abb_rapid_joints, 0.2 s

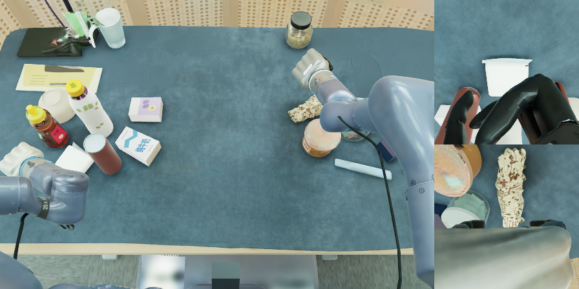R joints 89 -88 -20 -62 -8 28 -58, 580 -223 107, 4 -39 -92, 82 54 -19, 65, tips -16 84 130, -24 139 143, -35 75 101, -46 77 80, -64 76 77. L joints -33 -81 -27 -106 -11 98 39, 319 454 89, 30 -15 -94, 45 89 0, 90, tips 5 71 142, 14 151 145, 28 73 101, 37 82 77, 52 86 66. Camera 16 -3 872, 44 5 -90, 6 -100 -2
T_ROB_R: MoveAbsJ [88.5,-88.4,-20.0,-61.6,-8.0,28.1,-58.1], vmax, fine, tool0;
T_ROB_R: g_MoveTo 64.9;
T_ROB_R: Set_thumb [-15.9,83.9,130.4];
T_ROB_R: Set_index [-24.2,138.6,143.1];
T_ROB_R: Set_middle [-34.9,74.6,101.1];
T_ROB_R: Set_ring [-46.1,76.9,80.4];
T_ROB_R: Set_little [-63.9,75.9,77.2];
T_ROB_L: MoveAbsJ [-33.0,-80.8,-27.1,-106.3,-11.4,97.7,39.4], vmax, fine, tool0;
T_ROB_L: g_MoveTo 89.9;
T_ROB_L: Set_thumb [5.3,71.1,141.7];
T_ROB_L: Set_index [14.3,151.0,145.4];
T_ROB_L: Set_middle [28.5,72.7,100.6];
T_ROB_L: Set_ring [37.2,82.1,77.2];
T_ROB_L: Set_little [52.2,85.8,66.3];

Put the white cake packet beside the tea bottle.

Stop;
